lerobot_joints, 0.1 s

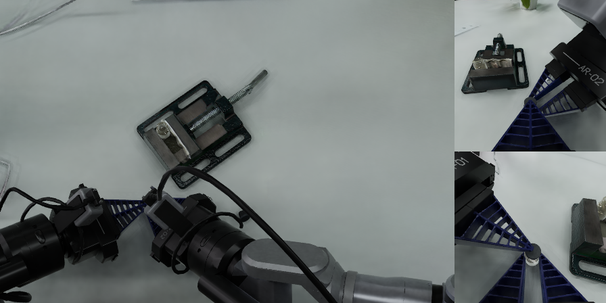R joints -44 -21 75 -87 6 33 -34, 373 135 14, 53 64 -56, 76 -64 -1, 20. L joints -33 62 -72 -78 9 -35 50, 371 143 44, 39 -84 -38, -90 -44 4, 0. Camera 189 20 1012, 26 -1 -96, -5 -100 0
{"right_j1.pos": -44.0, "right_j2.pos": -21.4, "right_j3.pos": 75.4, "right_j4.pos": -86.9, "right_j5.pos": 5.8, "right_j6.pos": 33.1, "right_j7.pos": -33.9, "right_grip.pos": 20, "left_j1.pos": -33.5, "left_j2.pos": 61.8, "left_j3.pos": -71.8, "left_j4.pos": -77.6, "left_j5.pos": 8.8, "left_j6.pos": -34.8, "left_j7.pos": 49.6, "left_grip.pos": 0}

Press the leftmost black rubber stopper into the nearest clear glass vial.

{"right_j1.pos": -44.0, "right_j2.pos": -21.4, "right_j3.pos": 75.4, "right_j4.pos": -86.8, "right_j5.pos": 5.9, "right_j6.pos": 33.1, "right_j7.pos": -33.9, "right_grip.pos": 12, "left_j1.pos": -33.5, "left_j2.pos": 60.9, "left_j3.pos": -72.1, "left_j4.pos": -76.3, "left_j5.pos": 8.6, "left_j6.pos": -35.0, "left_j7.pos": 49.9, "left_grip.pos": 0}
